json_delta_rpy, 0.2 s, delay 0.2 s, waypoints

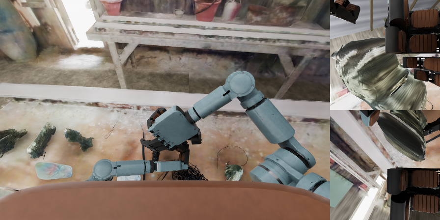R 388 -20 202, 90 -2 -44, 11 -95 27, 143, tips -79 -43 124, -125 -203 93, -100 -216 88, -14 -82 62, 6 -92 53. L 376 -35 104, 96 1 28, 1 -100 2, 81, tips -106 54 119, -87 149 115, -49 124 107, -12 82 60, 8 91 52. Base. Head 0 50. Camera 59 -1 679, 64 0 -77, 0 -100 0

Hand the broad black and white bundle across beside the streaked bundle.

{"right": {"position": {"x": 0.0, "y": 2.0, "z": -2.0}, "rotation": {"roll": -0.4, "pitch": -0.4, "yaw": -0.6}, "grip": 1.00, "thumb": {"thumb_x": 0.5, "thumb_y": -0.2, "thumb_z": -0.1}, "index": {"index_x": 0.4, "index_y": 0.6, "index_z": 0.6}, "middle": {"middle_x": 0.6, "middle_y": 1.0, "middle_z": 1.1}, "ring": {"ring_x": 0.0, "ring_y": 0.1, "ring_z": -0.2}, "little": {"little_x": 0.0, "little_y": 0.1, "little_z": -0.3}}, "left": {"position": {"x": -0.4, "y": 0.3, "z": 0.7}, "rotation": {"roll": 0.1, "pitch": 0.5, "yaw": 0.8}, "grip": 0.23, "thumb": {"thumb_x": -1.1, "thumb_y": 0.2, "thumb_z": -0.2}, "index": {"index_x": -0.2, "index_y": 0.4, "index_z": 0.0}, "middle": {"middle_x": -0.4, "middle_y": 1.0, "middle_z": 0.4}, "ring": {"ring_x": 0.0, "ring_y": -0.4, "ring_z": -1.0}, "little": {"little_x": 0.0, "little_y": -0.1, "little_z": -0.4}}, "head": {"pan": 0.0, "tilt": -0.2}}
